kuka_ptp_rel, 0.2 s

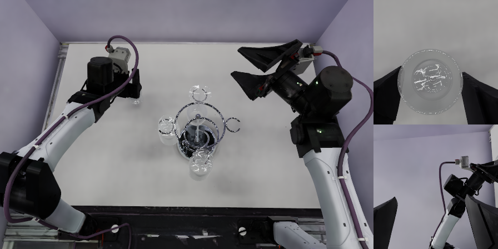R joints 1 77 70 6 -39 90, 393 -158 398, 76 65 -2, -3 0 -100, 86. L joints -13 105 77 -9 3 -3, 491 184 132, 76 -23 -61, -24 -97 7, 68. Camera 71 -37 850, 35 2 -94, 2 -100 -1

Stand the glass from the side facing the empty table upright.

R: PTP_REL {A1 -0.08, A2 0.06, A3 0.11, A4 -0.04, A5 -0.05, A6 0.00}
R: GRIP(86.1)
L: PTP_REL {A1 -0.05, A2 0.68, A3 -1.32, A4 1.90, A5 -0.24, A6 0.21}
L: GRIP(49.7)
